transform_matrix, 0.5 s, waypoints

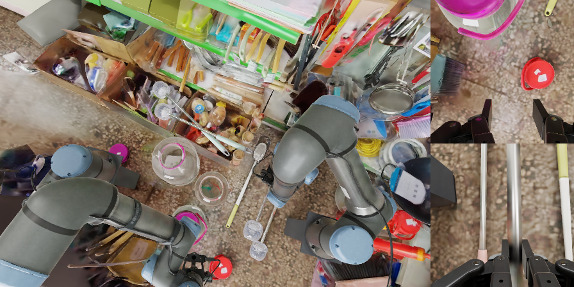R 174 -271 212, -38 -11 -92, 14 97 -17, 15. L -275 -28 379, 0 0 -100, 22 -97 0, 46. Camera -11 -34 1509, 23 7 -97, 28 -96 0
right matrix: -0.914 0.141 -0.380 0.174 0.195 0.975 -0.107 -0.271 0.355 -0.172 -0.919 0.212; gripper: 0.015
left matrix: 0.974 0.225 0.001 -0.275 0.224 -0.974 0.005 -0.028 0.002 -0.005 -1.000 0.379; gripper: 0.046

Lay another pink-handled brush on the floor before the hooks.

right matrix: -0.913 0.141 -0.382 0.168 0.197 0.974 -0.112 -0.271 0.356 -0.177 -0.917 0.067; gripper: 0.000
left matrix: 0.974 0.224 0.001 -0.275 0.224 -0.974 0.004 -0.028 0.002 -0.004 -1.000 0.379
